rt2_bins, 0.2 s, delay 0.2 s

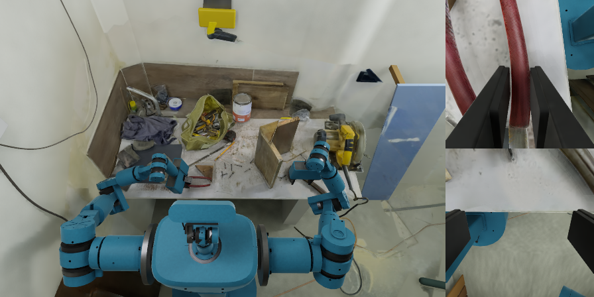R 379 -414 131, -1 2 -100, 1 -100 -2, 72. L 389 129 58, 5 -27 -96, -98 19 -10, 14. Camera -165 -50 1294, 53 0 -85, 1 -100 0

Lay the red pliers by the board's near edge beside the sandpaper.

0 128 128 128 128 128 128 0 125 132 120 129 130 128 255
